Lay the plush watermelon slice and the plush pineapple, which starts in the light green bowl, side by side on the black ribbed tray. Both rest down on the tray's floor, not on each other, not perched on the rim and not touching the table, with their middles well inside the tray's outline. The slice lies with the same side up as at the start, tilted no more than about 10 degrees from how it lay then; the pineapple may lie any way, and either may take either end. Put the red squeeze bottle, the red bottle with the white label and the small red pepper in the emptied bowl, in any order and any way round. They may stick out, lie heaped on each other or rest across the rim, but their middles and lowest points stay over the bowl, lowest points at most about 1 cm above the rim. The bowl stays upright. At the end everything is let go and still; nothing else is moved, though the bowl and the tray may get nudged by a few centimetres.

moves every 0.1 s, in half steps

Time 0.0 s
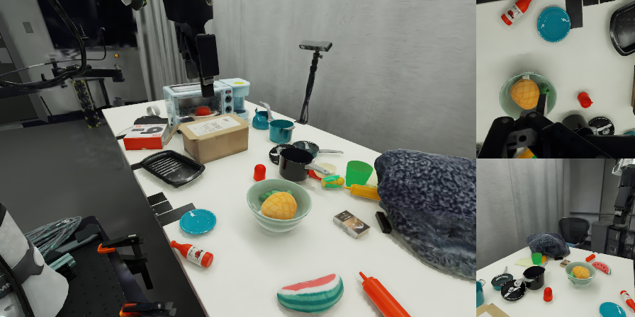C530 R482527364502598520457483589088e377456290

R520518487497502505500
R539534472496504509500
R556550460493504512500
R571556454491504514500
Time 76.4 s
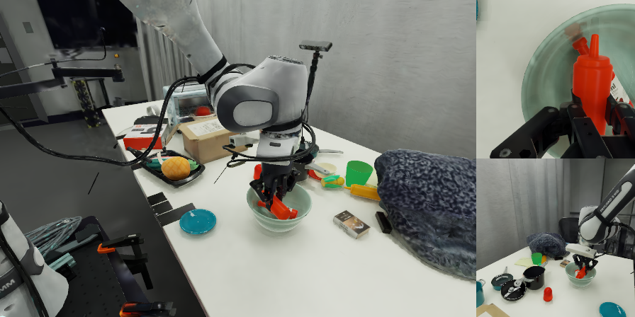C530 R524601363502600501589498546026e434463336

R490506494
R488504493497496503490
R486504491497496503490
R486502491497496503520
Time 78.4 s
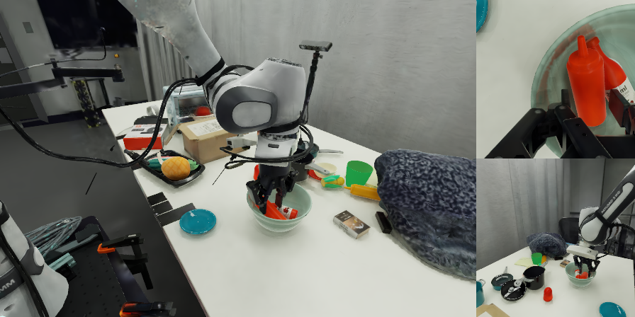C530 R522602362500600499588500548046e434463336

hold
hold
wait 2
R500488500
R500476500
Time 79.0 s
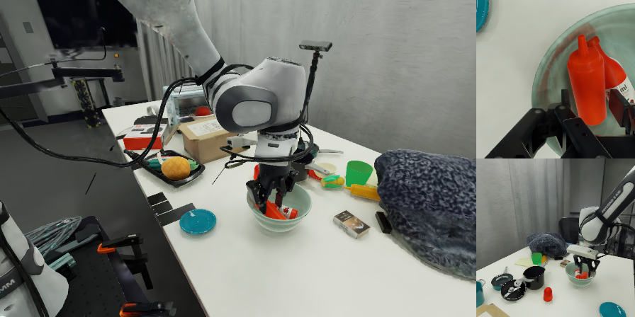C530 R522601361500600499588500548046e433462335

R500452510500496500500
R500432518500494500500
R500426543502488500507
R501428564502484500507
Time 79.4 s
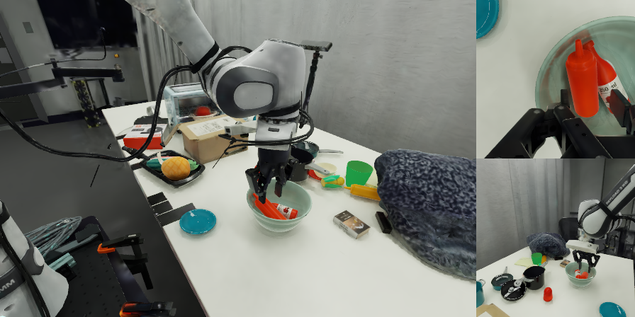C530 R521593364500600499586501551050e430460332

R503444582502482500513
R504462592500482500508
R505480598500480500514
R507490599498480500508
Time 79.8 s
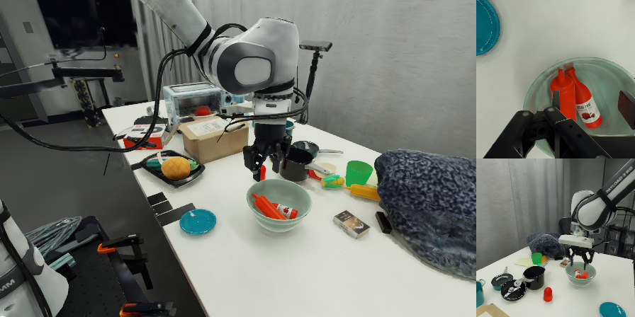C530 R519585377500600501581500559066e427459332

R512502600498480500505
R516510601496478501500
R519516604496478501500
R519520606498478500500
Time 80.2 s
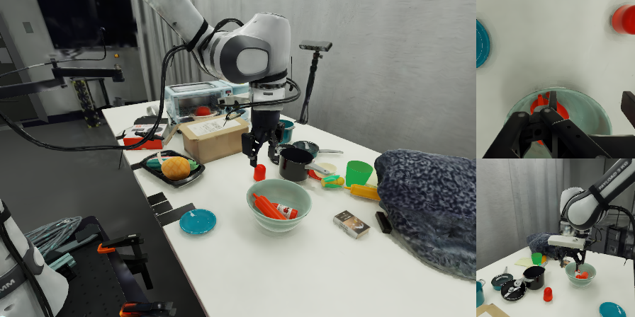C530 R518584391500600500575500566069e428461337

R520524608498476500500
R517526607498476500500
R517524580499482502500
R516528574500482502500
